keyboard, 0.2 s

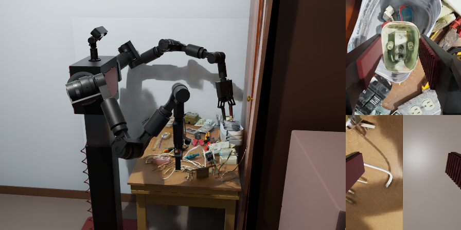R 29 734 1343, 1 100 0, -11 0 -99, 86. L 330 688 1858, 15 97 -17, -91 6 -42, 41. Camera 847, 0 34 94, 100 0 0

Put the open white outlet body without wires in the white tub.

L> d13 r1 w15 e2 l1 x41
